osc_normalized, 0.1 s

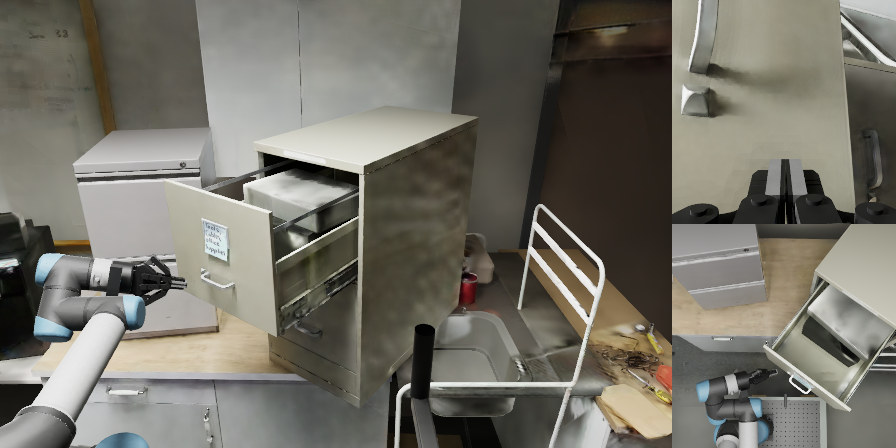R 262 -87 499, 27 -92 -28, -28 21 -94, 1. Camera -794 -475 1121, 92 0 -40, 0 -100 0

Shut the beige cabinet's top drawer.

[0.018, -0.011, -0.002, 0.000, 0.000, 0.000, 1.00]
